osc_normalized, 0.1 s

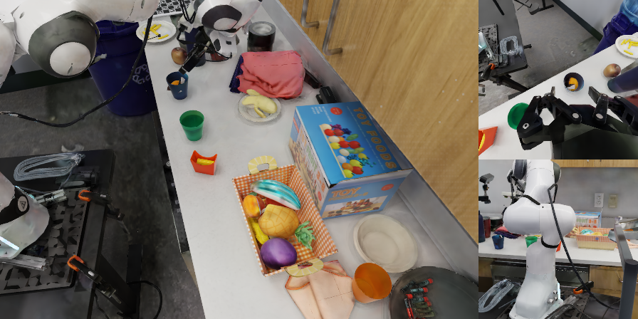R 474 452 165, -61 23 -76, 35 94 0, 83. Camera 539 -469 800, 8 62 -78, 99 -12 0

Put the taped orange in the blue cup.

[-0.002, -0.030, 0.021, 0.000, 0.000, 0.000, -1.00]
